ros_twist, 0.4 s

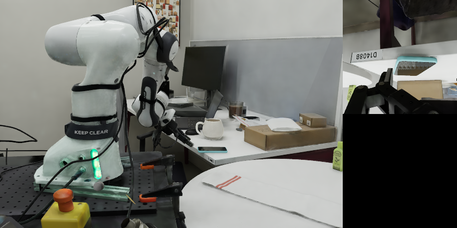R 359 651 34, 78 1 -63, -2 100 0, 88. Camera 118 -830 486, 9 98 -20, 100 -10 0

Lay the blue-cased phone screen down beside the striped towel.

twist: {linear: {x: 0.066, y: -0.006, z: -0.028}, angular: {x: 0.00, y: -0.07, z: -0.26}}
gripper: {position: 0.088}
